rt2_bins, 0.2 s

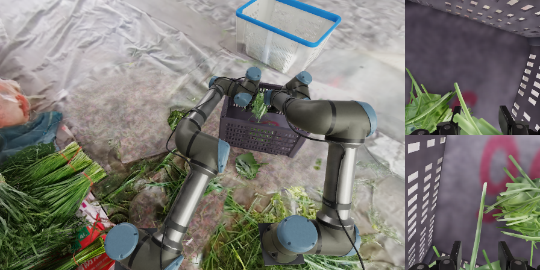R 756 -403 174, 16 34 -93, -99 1 -17, 44. L 755 -272 188, 17 -5 -98, 99 0 17, 44. Camera -144 24 1237, 56 -1 -83, -4 -100 -1

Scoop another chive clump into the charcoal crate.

0 128 128 122 128 128 128 128 128 128 122 128 128 129 128
